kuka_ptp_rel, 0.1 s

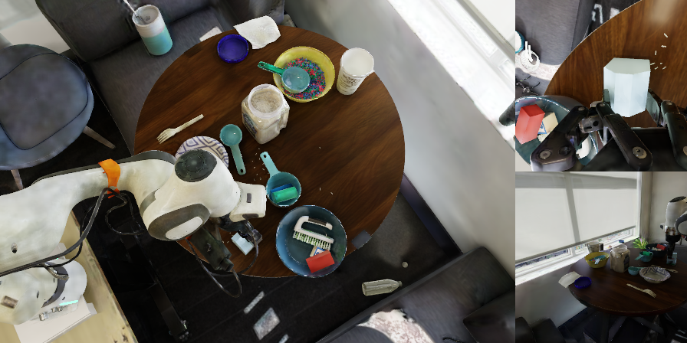R joints 37 1 -53 -122 -21 130 -15, 545 -205 61, 6 -31 -95, -21 93 -31, 46. Camera 504 -317 968, 16 25 -96, 84 -54 0

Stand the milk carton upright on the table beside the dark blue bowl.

PTP_REL {A1 0.03, A2 0.04, A3 -0.07, A4 -0.02, A5 0.03, A6 0.06, A7 -0.04}
GRIP(6.2)
